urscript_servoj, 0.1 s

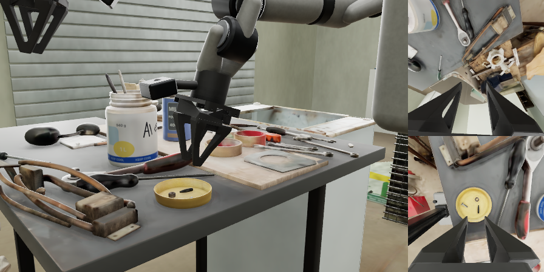R joints -31 4 -80 -97 18 71 -10, 268 160 65, 3 28 -96, 100 -3 2, 33. L joints -91 68 -105 -94 -9 -4 -53, 373 362 237, 7 16 -98, -90 43 0, 49. Camera -194 450 221, 81 -55 -22, -56 -83 0
servoj([-0.5354, 0.0746, -1.3992, -1.7001, 0.3175, 1.2432, -0.1802]) # right
rq_move(162) # right
servoj([-1.5908, 1.1804, -1.8291, -1.6454, -0.1569, -0.0633, -0.9326]) # left
rq_move(117) # left

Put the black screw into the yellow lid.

servoj([-0.6030, 0.1917, -1.3777, -1.8407, 0.3632, 1.2938, -0.1800]) # right
rq_move(113) # right
rq_move(114) # left
